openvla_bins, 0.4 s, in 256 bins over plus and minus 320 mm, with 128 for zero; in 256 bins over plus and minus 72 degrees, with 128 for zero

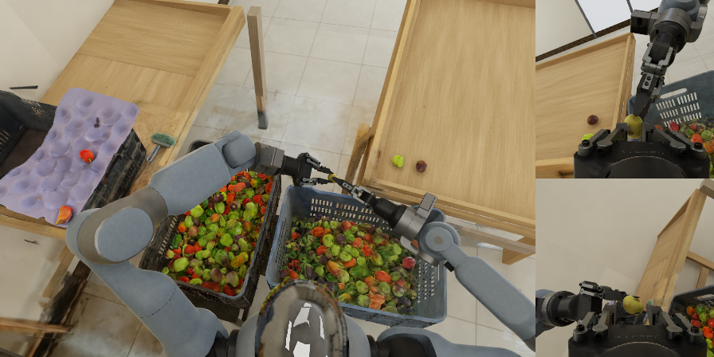R 192 6 938, -78 -50 37, 35 14 93, 39. L 181 -1 945, 88 22 43, -21 97 -6, 19. Camera 1161, -8 -47 -88

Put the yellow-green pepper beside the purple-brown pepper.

126 126 129 129 128 128 68 128 128 128 128 128 128 31
